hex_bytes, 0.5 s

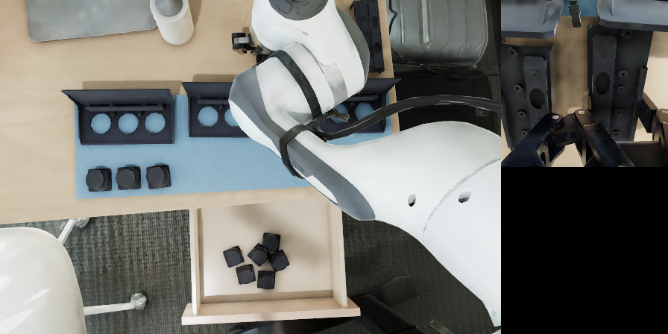R 64 765 281, -1 99 17, -100 0 -7, 49. Camera 793, 4 100 7, 100 -4 0

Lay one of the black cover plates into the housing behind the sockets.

7388034C4800800800E60
